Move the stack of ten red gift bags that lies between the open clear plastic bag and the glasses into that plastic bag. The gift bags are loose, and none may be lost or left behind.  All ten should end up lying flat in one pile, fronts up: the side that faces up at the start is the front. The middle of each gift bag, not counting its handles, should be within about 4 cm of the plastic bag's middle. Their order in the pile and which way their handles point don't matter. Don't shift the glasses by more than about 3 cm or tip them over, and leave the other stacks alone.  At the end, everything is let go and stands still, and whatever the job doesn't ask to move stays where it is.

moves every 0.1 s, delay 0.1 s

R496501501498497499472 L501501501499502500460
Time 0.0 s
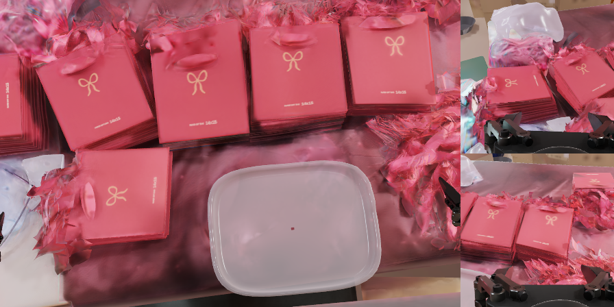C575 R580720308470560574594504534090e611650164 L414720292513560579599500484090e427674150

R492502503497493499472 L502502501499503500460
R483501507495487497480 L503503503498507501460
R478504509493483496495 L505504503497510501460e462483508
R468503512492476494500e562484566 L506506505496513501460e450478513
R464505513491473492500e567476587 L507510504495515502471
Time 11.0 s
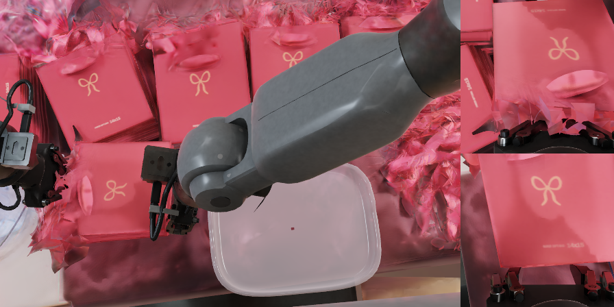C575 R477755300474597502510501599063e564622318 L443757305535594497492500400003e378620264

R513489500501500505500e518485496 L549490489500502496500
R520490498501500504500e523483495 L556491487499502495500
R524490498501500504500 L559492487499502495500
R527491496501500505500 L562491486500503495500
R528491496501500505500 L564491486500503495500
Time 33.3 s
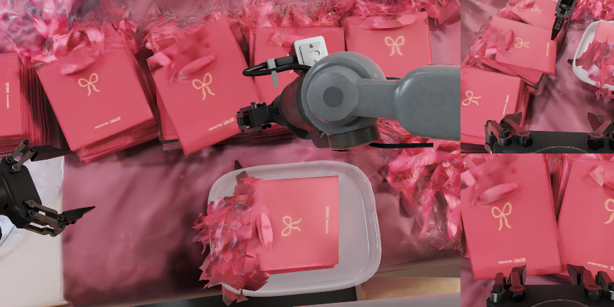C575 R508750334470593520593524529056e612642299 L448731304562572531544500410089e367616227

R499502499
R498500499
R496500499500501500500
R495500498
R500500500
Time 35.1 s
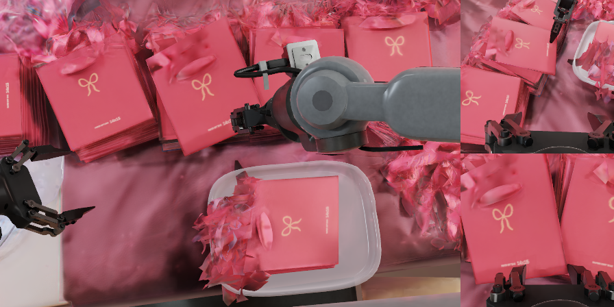C575 R506750334471593521594523526056e610643300 L448731304562572531544500410089e367616227

R492500497500502501500
R492500497
R492500497500501500500
R492500497500502500500
R492500497
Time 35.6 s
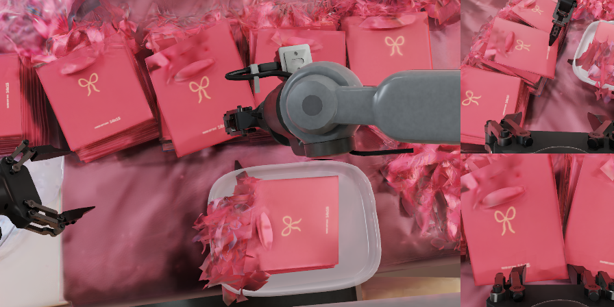C575 R504751333472593522595523523056e608644302 L448731304562572531544500410089e367616227

R493500497
R492500497500501500500
R494500497
R494501497500501501500
R494501498
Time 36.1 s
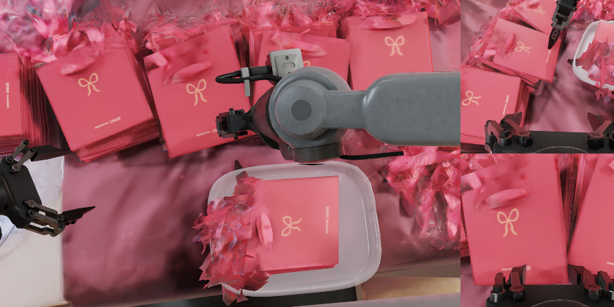C575 R502751332472593523595523521056e606646303 L448731304562572531544500410089e367616227

R493502497500501500500
R493502498500502500500
R494502499
R495501499
R496500499
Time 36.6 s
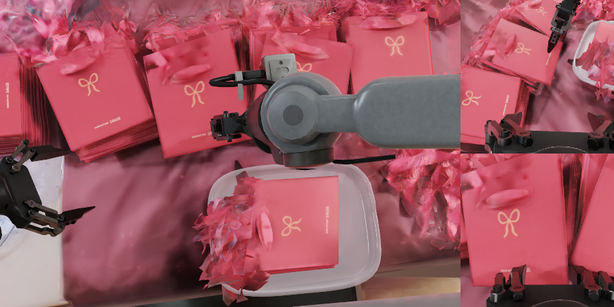C575 R500752332473593524595523519056e604647304 L448731304562572531544500410089e367616227

R497499499
R498499499
R498499499
R498499500
R498499500
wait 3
R500496499
R501492498
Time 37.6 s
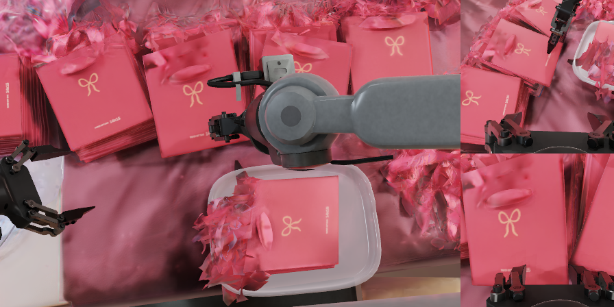C575 R499752331472593523595523519056e603647304 L448731304562572531544500410089e367616227

R504486496500501499500
R508482496500503498500
R514478494501507495500
R521477492501510493500
R526479488501512491500
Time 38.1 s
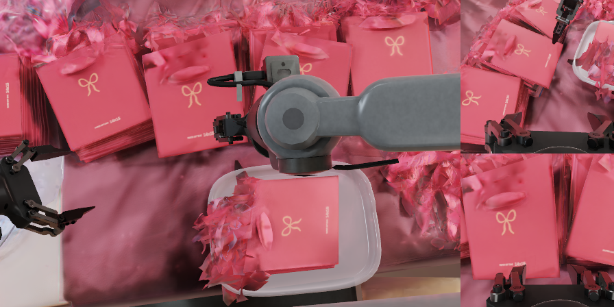C575 R503744328479594525598519512056e604644304 L448731304562572531544500410089e367616227

R531482489501514489500
R533488488500512490500
R533493488500510492500
R530498491500507494500
R526501492500504496500e507485497
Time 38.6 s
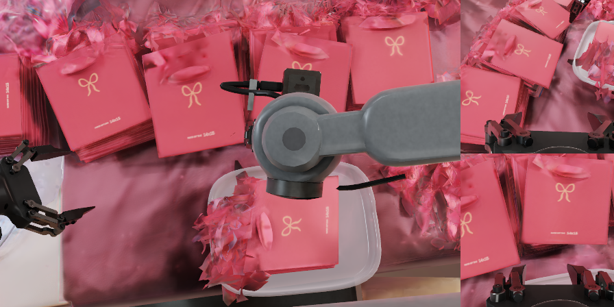C575 R518738323499596528600503491056e604640305 L448731304562572531544500410089e367616227

R519502496500502498500e506484498
R514501498
R508501500
R505501500
R503500501
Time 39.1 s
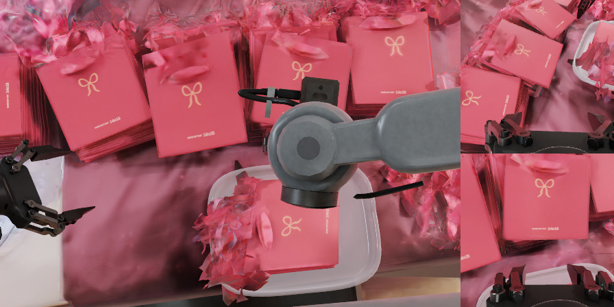C575 R524738321502596528599501489056e607636304 L448731304562572531544500410089e367616227

R503500501
R503501500
R503501500
R503501500
hold
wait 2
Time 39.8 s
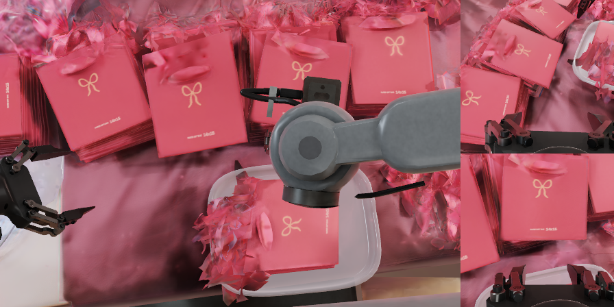C575 R525739321503596528599501488056e608636303 L448731304562572531544500410089e367616227

hold
R508504505496500502490
R517509510493500504490
R523516517491503505493
R522521515489503505500
R517526512490503505500
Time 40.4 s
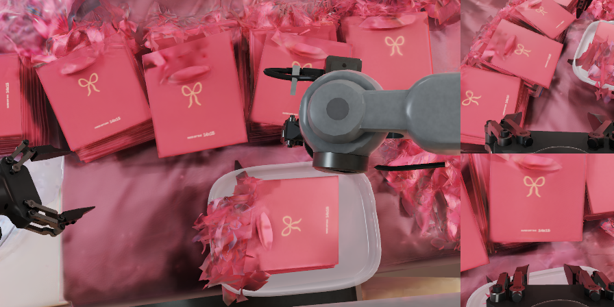C575 R530743324497598517599505490047e614637298 L448731304562572531544500410089e367616227

R513528509492502504500
R508527504495501502500e503519494
R506525502e501521496
R501518501
R500512502
